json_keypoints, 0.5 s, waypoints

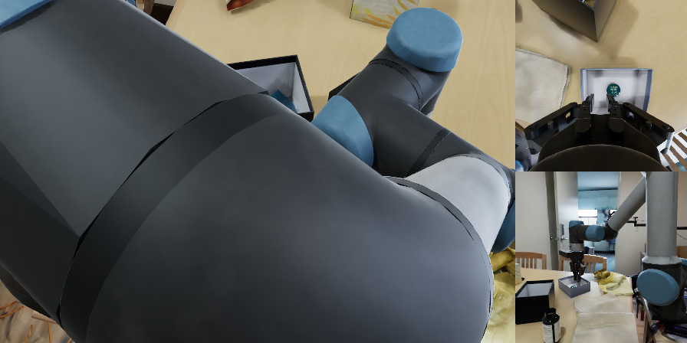R 435 -98 83, 1 0 -100, 76 -65 1, 26. Camera -13 -2 796, 50 9 -86, 20 -98 1
{"arm": {"points": [433.8, -98.0, 203.1, 417.5, -83.3, 82.9, 452.8, -113.3, 83.3]}}

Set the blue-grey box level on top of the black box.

{"arm": {"points": [397.3, -66.7, 205.0, 384.7, -54.7, 84.0, 420.0, -84.9, 86.3]}}
